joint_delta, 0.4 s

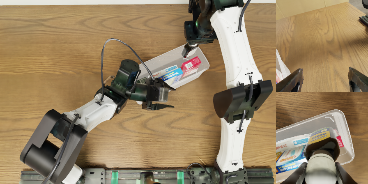R joints 12 130 142 -95 -1 5, 442 -162 211, 12 3 -99, 10 -99 -2, 29. L joints -33 98 47 19 59 39, 257 -80 157, -8 -96 -28, -97 13 -18, 51. Camera 25 34 900, 32 0 -95, -1 -100 0

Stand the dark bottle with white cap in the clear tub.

R502565476507504501493 L500500500500500500499
